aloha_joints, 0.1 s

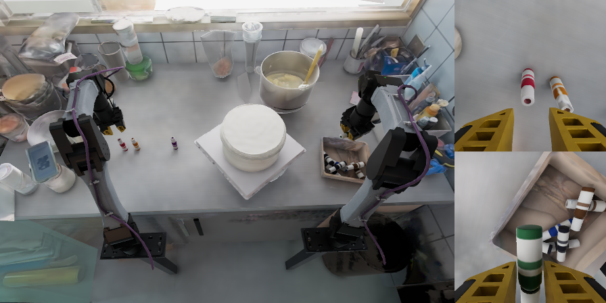R joints -13 102 92 -76 3 54, 332 -424 154, 5 -7 -100, -92 -40 -2, 19. L joints 14 124 115 -82 0 -6, 399 438 115, -3 -1 -100, 35 -94 0, 27. Camera -176 32 882, 52 -2 -85, -3 -100 0
[0.242, 2.167, 2.002, -1.439, 0.006, -0.111, 0.29, -0.231, 1.783, 1.610, -1.334, 0.056, 0.938, 0.20]

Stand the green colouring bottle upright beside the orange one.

[0.245, 2.165, 2.022, -1.482, 0.008, -0.108, 0.28, -0.181, 1.811, 1.733, -1.500, -0.005, 1.172, 0.05]
